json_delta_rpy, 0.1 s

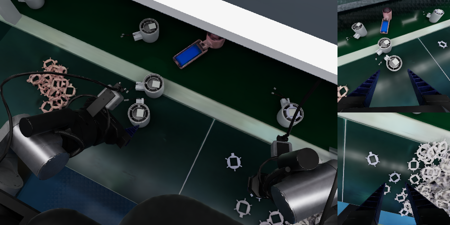R 308 -166 58, 16 5 -99, 31 -95 0, 57. L 313 239 96, 66 -25 -71, -36 -93 0, 82. Camera 133 24 839, 30 15 -94, 45 -90 0

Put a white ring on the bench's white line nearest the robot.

{"right": {"position": {"x": 0.1, "y": 0.5, "z": -9.5}, "rotation": {"roll": 0.1, "pitch": -0.1, "yaw": 0.0}, "grip": 0.54}}
